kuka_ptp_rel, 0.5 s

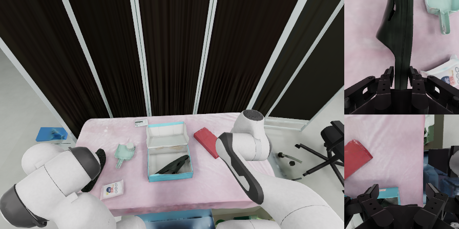R joints -1 -42 -1 -154 0 112 45, 326 -259 321, 0 2 -100, -100 3 0, 85. L joints 21 11 25 -141 -39 139 41, 347 543 97, 20 -29 -94, -17 -95 26, 27. Camera -57 38 1090, 66 -2 -75, -3 -100 0

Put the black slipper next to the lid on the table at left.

L: PTP_REL {A1 0.30, A2 0.02, A3 -0.37, A4 -0.10, A5 -0.01, A6 0.16, A7 -0.01}
L: GRIP(0.2)
